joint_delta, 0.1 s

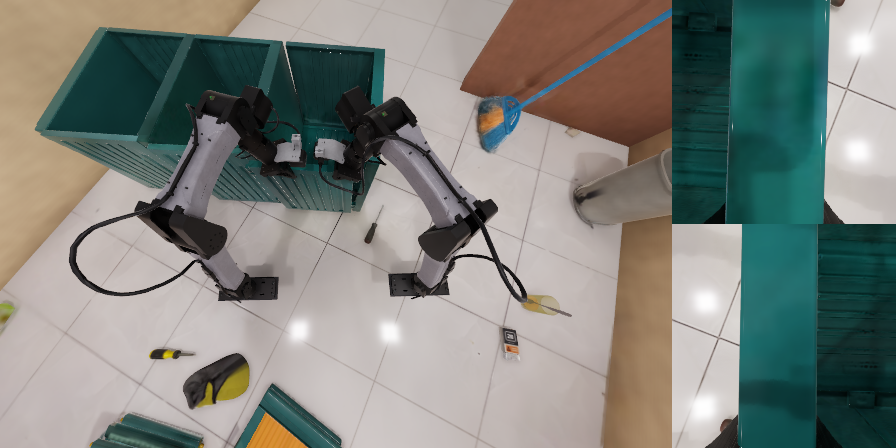R joints 34 114 122 -81 -19 -47, 325 -22 377, 4 43 -90, 99 -12 -1, 18. L joints -19 114 119 -89 27 76, 341 114 363, -8 -45 -89, -99 12 3, 17. Camera 27 -14 892, 27 0 -96, -2 -100 -1

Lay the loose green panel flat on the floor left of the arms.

R509493505518465500482 L501484497482482476483
